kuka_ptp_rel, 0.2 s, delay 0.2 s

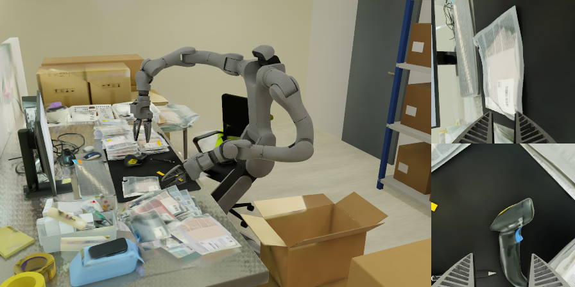R joints 19 -57 -108 -94 63 -69 34, 306 -285 141, 12 13 -98, 73 -68 0, 64. L joints 110 22 18 -128 81 12 -33, 268 107 54, 86 -22 -46, -45 11 -89, 24. Base. Camera 615 1715 841, -33 -88 -34, -94 35 0

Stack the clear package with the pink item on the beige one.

R: GRIP(64.4)
L: PTP_REL {A1 1.77, A2 -0.33, A3 -3.46, A4 -5.18, A5 -0.45, A6 2.83, A7 -5.41}
L: GRIP(26.2)
